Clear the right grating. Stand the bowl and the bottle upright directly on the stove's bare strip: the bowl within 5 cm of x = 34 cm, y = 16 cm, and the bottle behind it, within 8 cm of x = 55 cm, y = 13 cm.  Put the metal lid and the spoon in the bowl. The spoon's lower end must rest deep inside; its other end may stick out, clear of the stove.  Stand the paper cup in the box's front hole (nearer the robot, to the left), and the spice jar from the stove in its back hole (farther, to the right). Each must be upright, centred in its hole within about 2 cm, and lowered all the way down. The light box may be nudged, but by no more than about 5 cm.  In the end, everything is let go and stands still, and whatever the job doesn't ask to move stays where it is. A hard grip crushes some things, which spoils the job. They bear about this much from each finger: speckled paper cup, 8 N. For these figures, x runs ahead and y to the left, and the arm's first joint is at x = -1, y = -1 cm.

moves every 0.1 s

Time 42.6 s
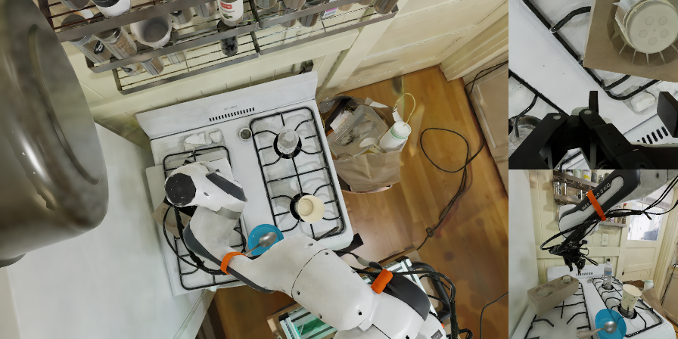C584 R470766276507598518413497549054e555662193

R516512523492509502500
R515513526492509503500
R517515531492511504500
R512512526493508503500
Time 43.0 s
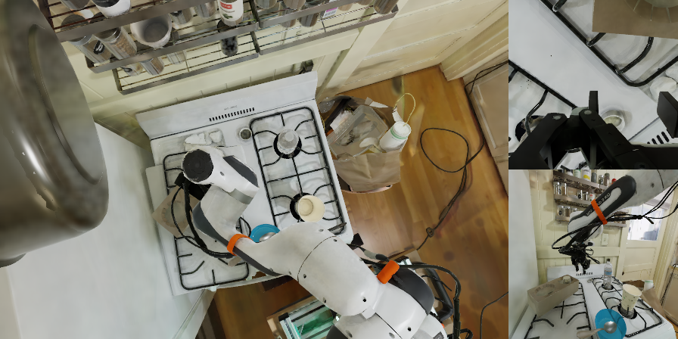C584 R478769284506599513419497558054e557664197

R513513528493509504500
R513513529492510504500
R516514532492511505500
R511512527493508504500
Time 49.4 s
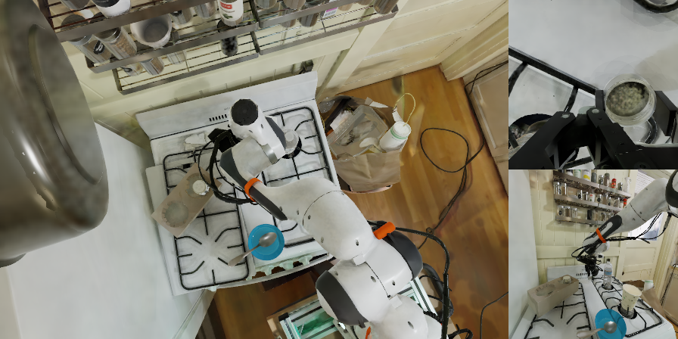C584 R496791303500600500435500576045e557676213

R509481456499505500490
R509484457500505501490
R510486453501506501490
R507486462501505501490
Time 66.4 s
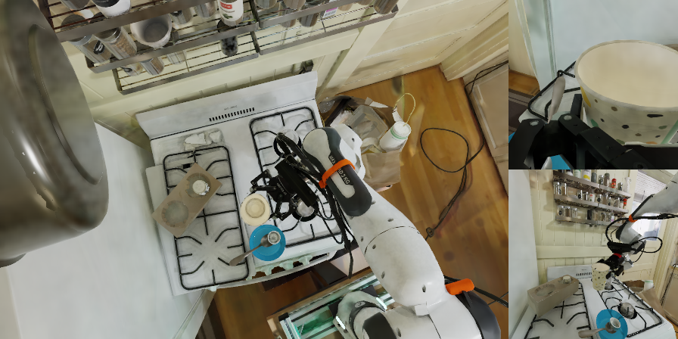C584 R498752244424533444440498580078e574655192

R463487495498519498500
R460486496498521498500
R465487497498518498500
R462488495498517498500
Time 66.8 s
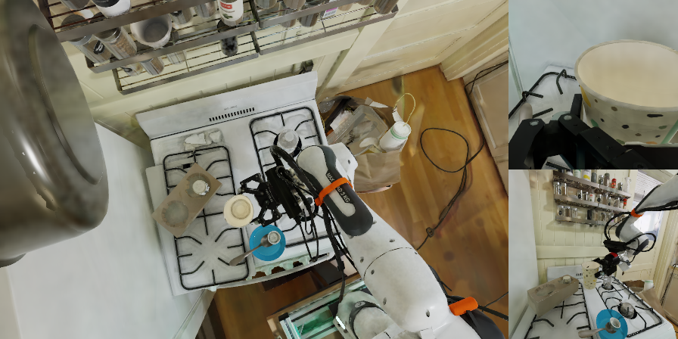C584 R487750244415533459456498590078e576651184

R459488495498517498500
R454488497498518499500
R466489496498512499500
R465490496498509499500
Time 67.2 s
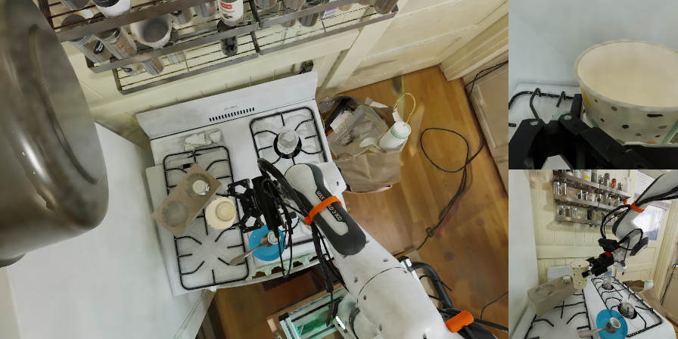C584 R476749243410534472469498595078e576650179

R462491499498509499500
R454491501498510500500
R459492500498507500500
R455493499498504500500
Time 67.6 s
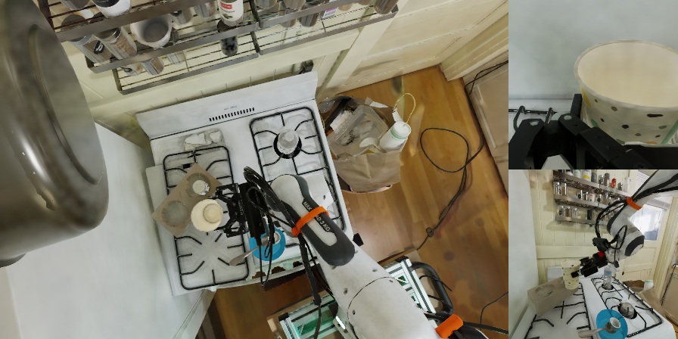C584 R465748242408534480479498598078e573649177

R452494503498503500500
R447495505498502500500
R451498506
R453500506
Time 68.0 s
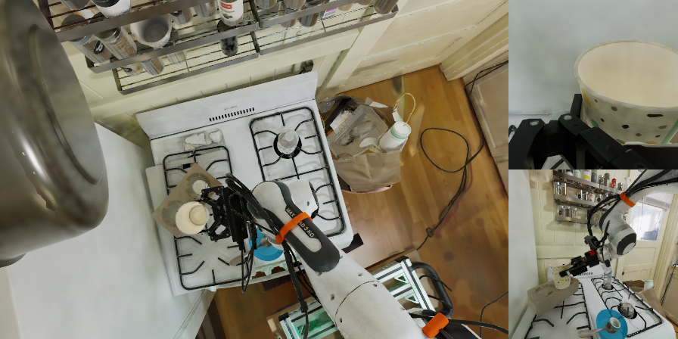C584 R455747241408535483480497598078e570650177

R457501507497500500500
R460501508497500501500
R463500508497500501500
R466499507
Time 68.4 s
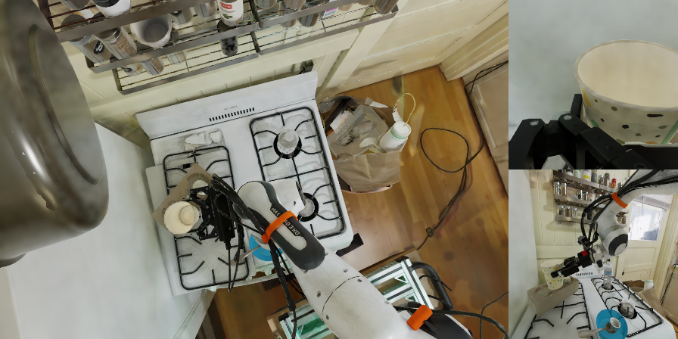C584 R447748241408535482480498598078e566652180

R470499507
R472498506
R474498505
R475498505
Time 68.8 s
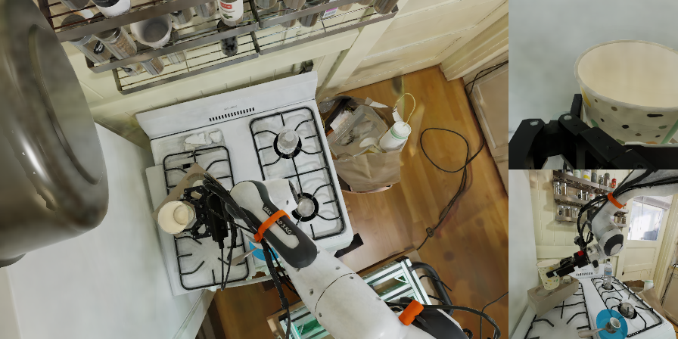C584 R443748241408535482480498598078e564653181

R475498505
R477498505
R480498505
R483498504
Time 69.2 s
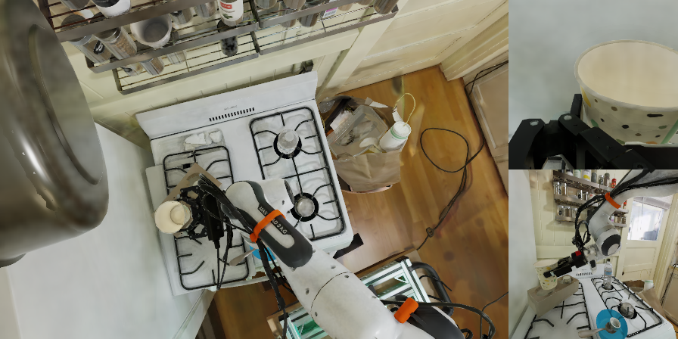C584 R441748241408535482480498598078e563654182

R484498504
R485497504
R487498504
R491499503
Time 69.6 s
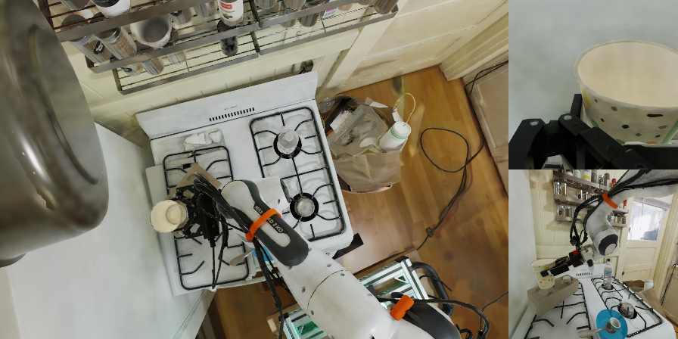C584 R438748242408534482480500598078e562655183

R496500503
R499500502
hold
R503499500
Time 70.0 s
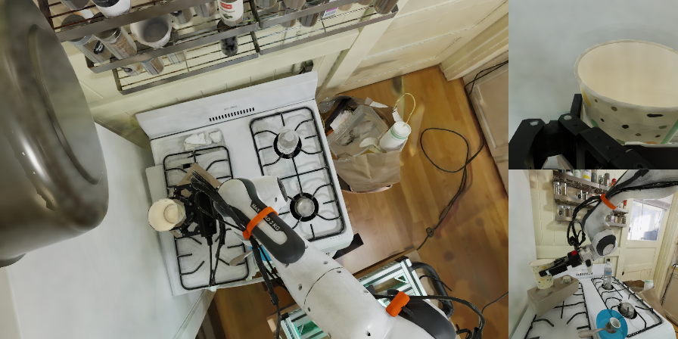C584 R437748243408534482480500598078e560656184

R503499499
R503499499
R502499498
R502499498
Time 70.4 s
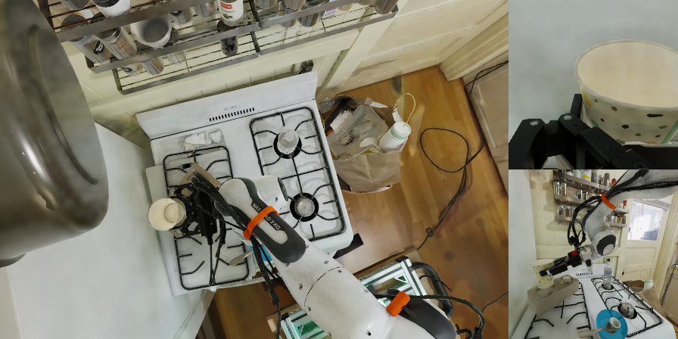C584 R437748243408534482481500598078e561656184

R502499498
R502499498
R502499498
R505513498
R508526497
R507540498
R504549499
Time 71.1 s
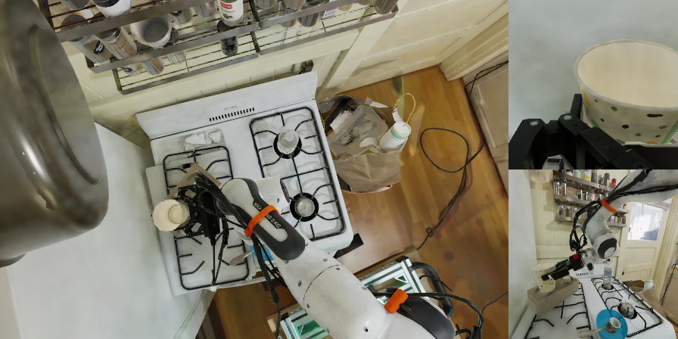C584 R439754242408535482481501598078e560656185

R500540500
R498536501
R497530501
R495521502501499503500
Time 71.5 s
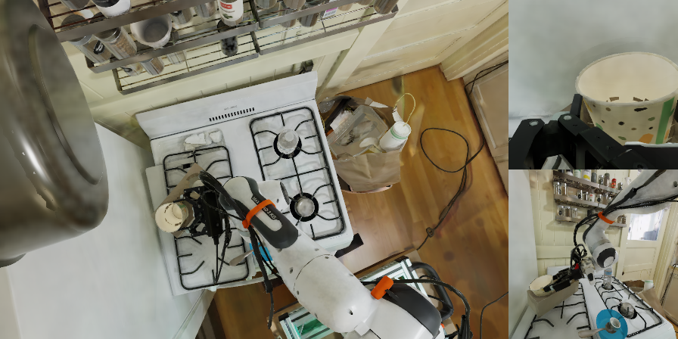C584 R440765242408536483482501598078e556659189

R494515502501499503500
R494509502501499503500
R493505502501498503500
R494502502501498503500
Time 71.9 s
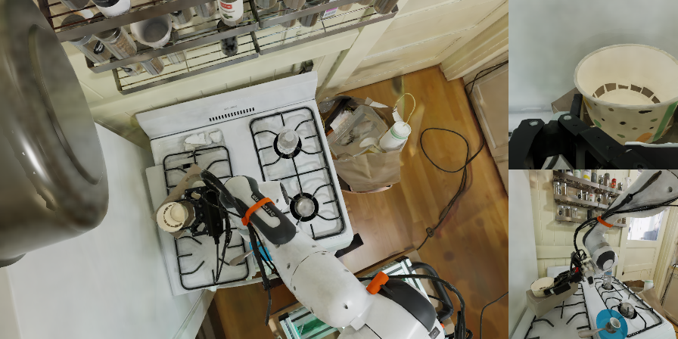C584 R440768242408536483482501598078e555661190

R494502502501498503500
R494502501501498503500
R495502501501498503500
R495502502501499503509
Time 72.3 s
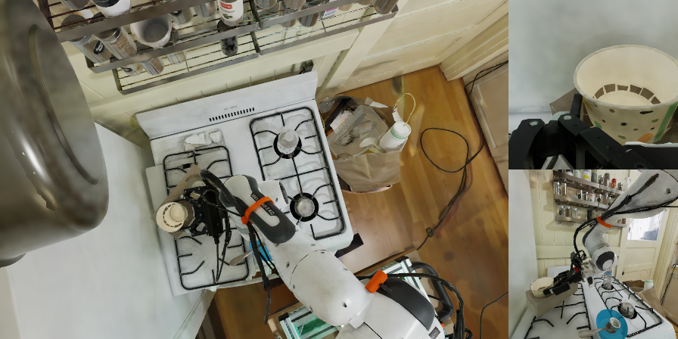C584 R440768242408535482481501598078e555661191

R497502502500500502509
R498501502500500501506
hold
hold
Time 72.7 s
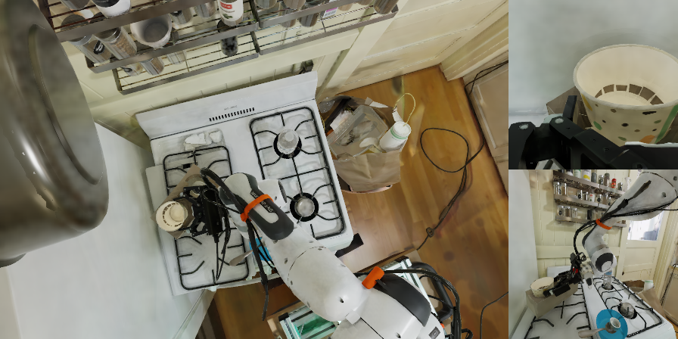C584 R438769242408534482481500598087e554662192

R501498500
hold
R502499499
R502499499
R502499499
R509494501
R517489502
R526483504
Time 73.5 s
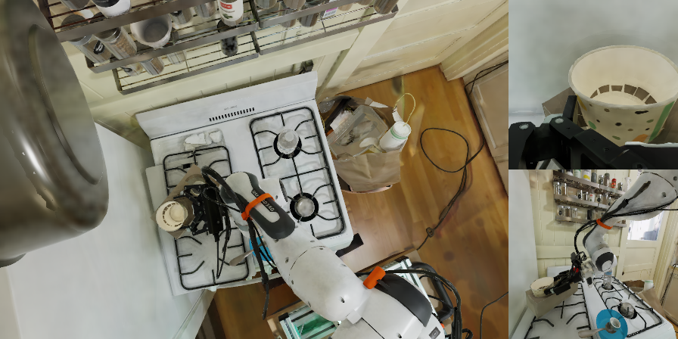C584 R439768243407533482481500598087e554662192

R534478502
R543477502
R549477501
R547479499
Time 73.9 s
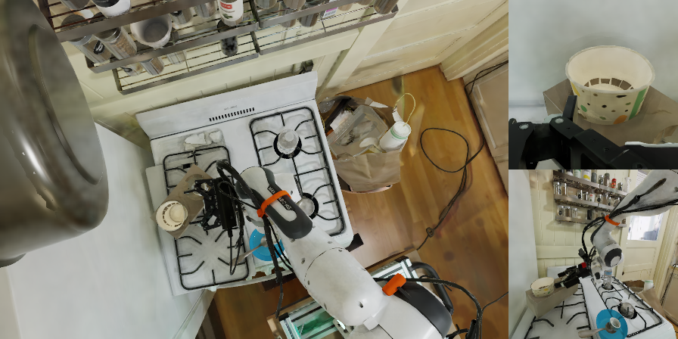C584 R448763247407533483482498598087e560659190

R549484501498501498500
R549489503498503497500
R551493505498504497500
R538495501498502497500
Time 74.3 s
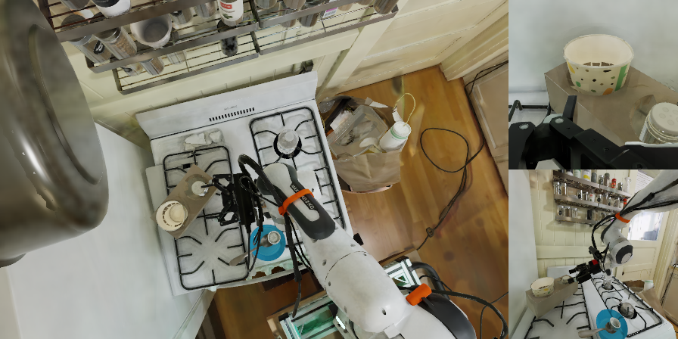C584 R462760252407533487486498599087e566655187

R538496502498503497500
R540497504499503497500
R545498508499504496500
R538498505499503497500
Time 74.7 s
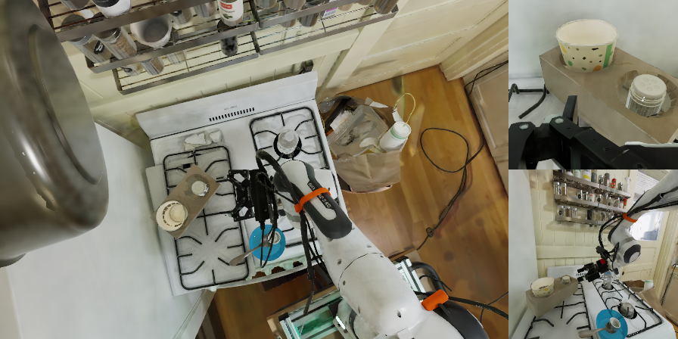C584 R473760256407535492490498599087e570653185

R539497506499504498500
R540497506499504498500
R545498508499504497500
R537498505499503498500
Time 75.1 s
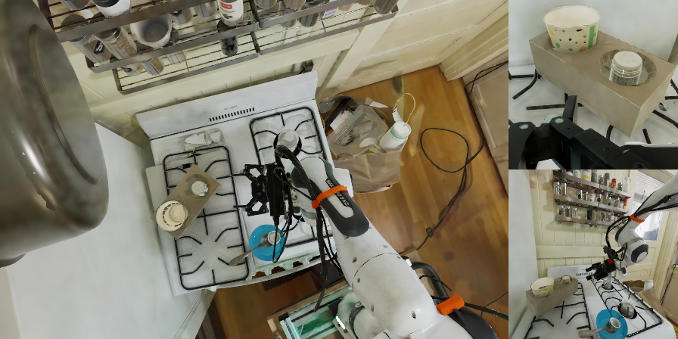C584 R484761261407537497496498600087e574652184

R538497506499503498500
R539497507500504498500
R544498509500504497500
R535497505500503498500
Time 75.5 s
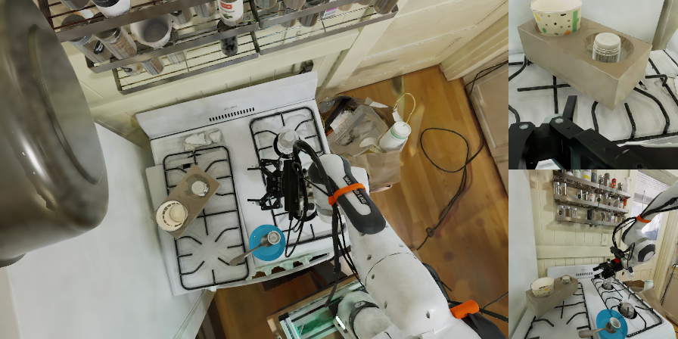C584 R495761265408538502501498600087e577651183

R537497506500503498500
R538498507500503498500
R543499510500504497500
R535498506500503498500
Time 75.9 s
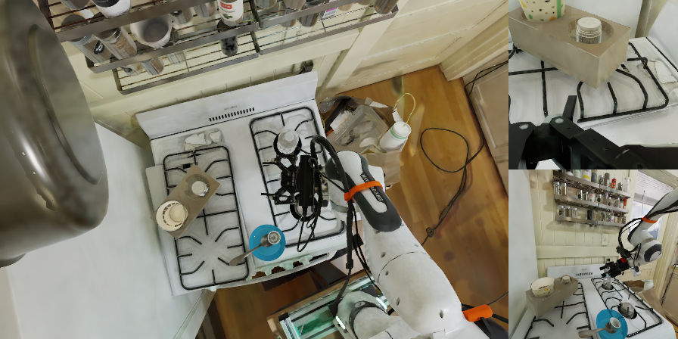C584 R505762270409540507507498600087e580650183

R537497507500503498500
R538497507500504498500
R543498510500504497500
R534497506500503498500
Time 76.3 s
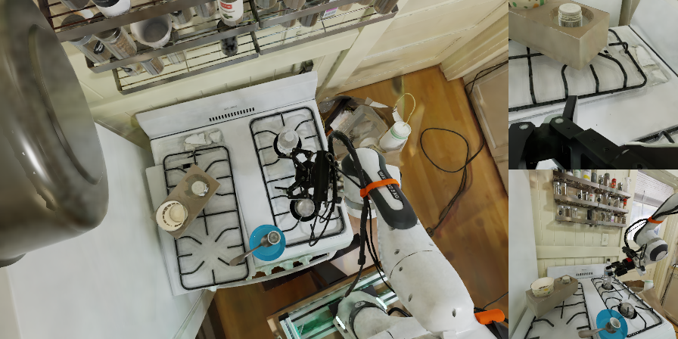C584 R517762275410541512512497599087e582650183

R535497507500503498500
R537498508500504498500
R542499510500504498500
R534498507500503498500
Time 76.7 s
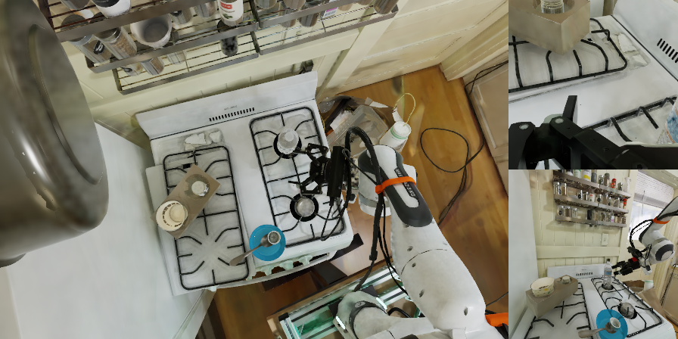C584 R526762279411543517517496599087e584650183

R534498510500503498500
R535499513500503498500
R536500516500503498500
R531500515
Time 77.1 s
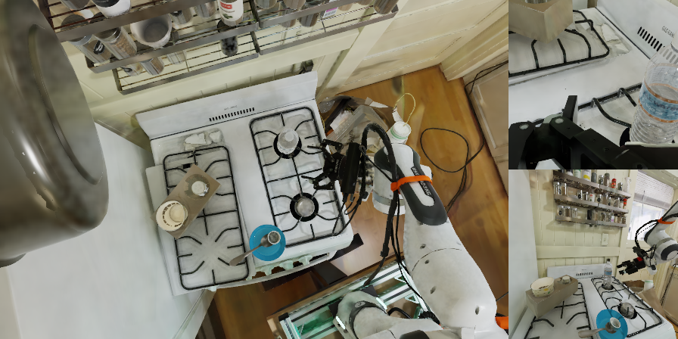C584 R538762283413543522523495597087e586650183

R523502518500501498500
R515505520
R510507521
R508508520
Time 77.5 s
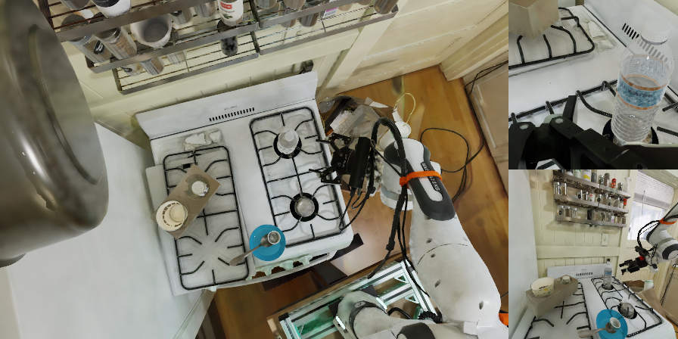C584 R543762288413543525525494597087e587651185

R507509518
R507508516
R506507513498499499500
R506506512
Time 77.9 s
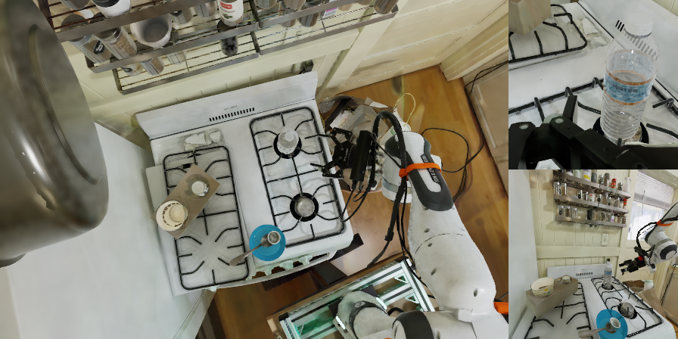C584 R544763292413544525525494597087e586652190

R506505511
R506504511
R505503509
R503503506
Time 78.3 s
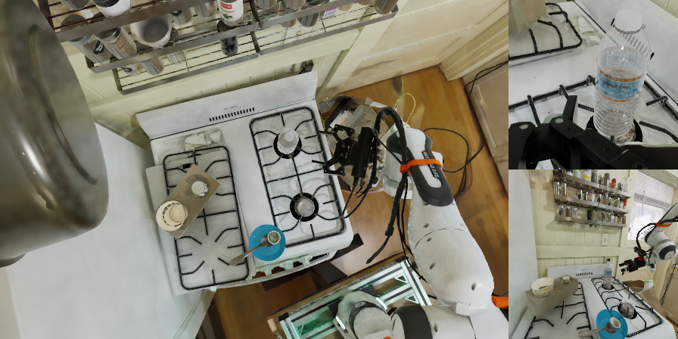C584 R545764294413543525525494597087e586653191

R502503504
R501503502
R501502502
R501502502
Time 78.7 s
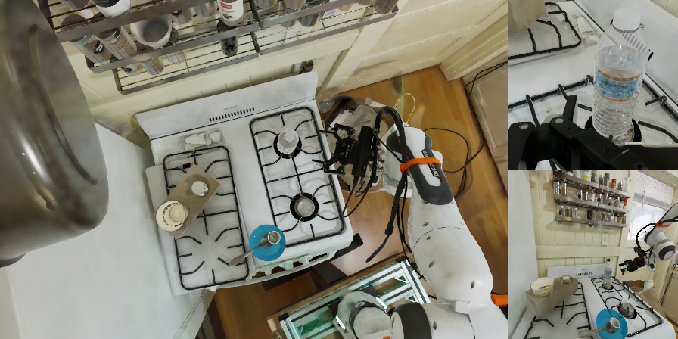C584 R545764295413544525524494597087e586654192

R502502501
R501502501
hold
hold
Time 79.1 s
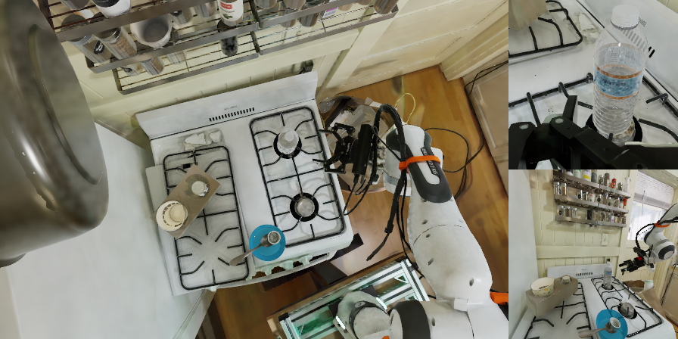C584 R546764296414544523524495597087e586654193

hold
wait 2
R488506503
R476513507
R464519511501500501500
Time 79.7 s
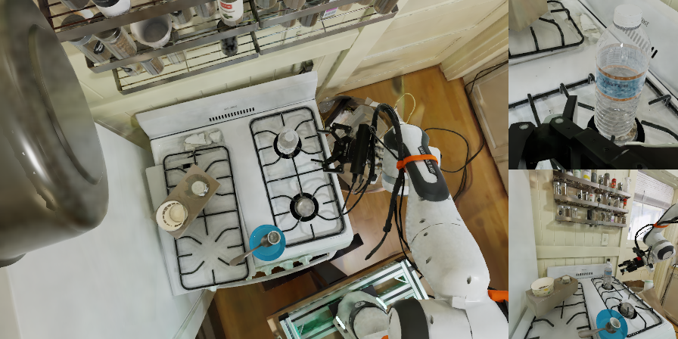C584 R543765296413544522523496597087e585655194

R456524514
R456527516503501500500
R459528517504502499500
R467525516504502498500
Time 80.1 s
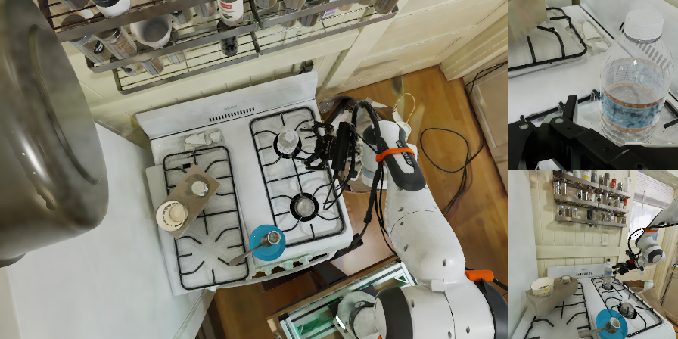C584 R530771298411542521522498598087e581658200

R473521515504502498500
R482516513504502497500
R489511511504503497500
R494508508503503497500
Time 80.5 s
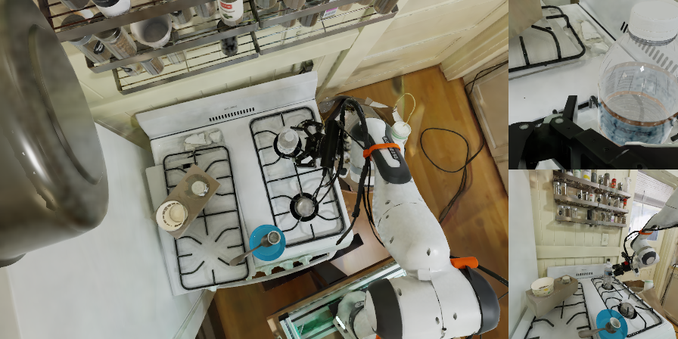C584 R525775300411541521522498598087e578661204

R496506507503503497500
R497505505503503497500
R497505505503503498500
R497505504503502498500
R497506504503502497500
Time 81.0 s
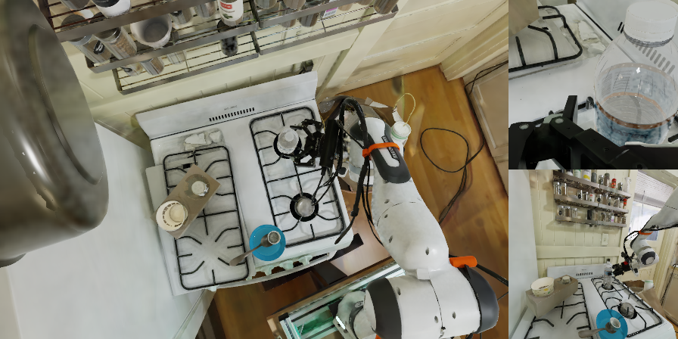C584 R525775301412541522523497597087e578661204

R498505503503502498460
R498504501502501498460
R499502500501501499460
R501501499500500500460
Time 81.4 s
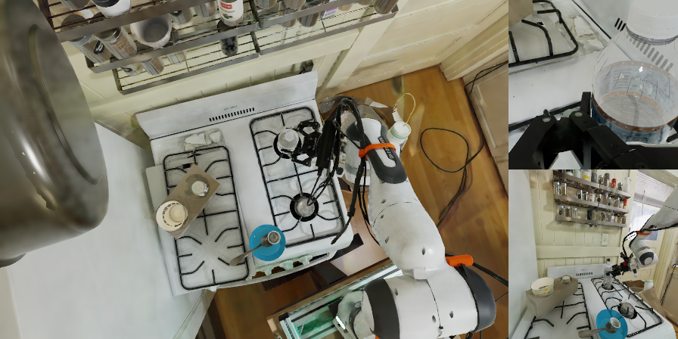C584 R524776302413543524524494597062e577661204

R502499499500500500460
R502499499500500500460
R502500499500500500460
R502500499500500500460
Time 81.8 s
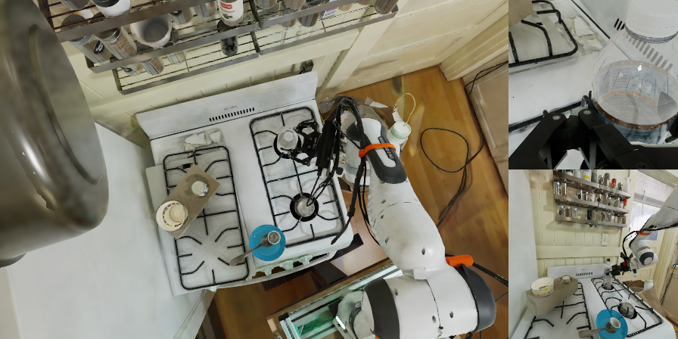C584 R524776302413543524524494597055e577661204

R502500499500500500460
R502500499
R502500499
R502500499
R502500499
R502488498
R501477497
R501464497
R499452496
